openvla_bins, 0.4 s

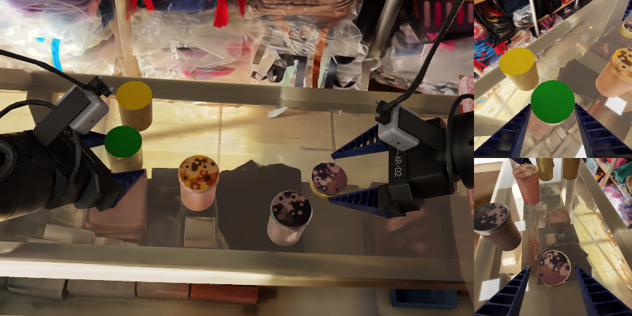R 130 24 823, -85 17 50, 12 -85 50, 65. L -146 -3 810, 54 -16 83, 68 67 -32, 63. Camera 738, 8 -49 -87

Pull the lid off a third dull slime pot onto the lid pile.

110 110 85 128 124 119 162 118 123 82 128 128 128 158
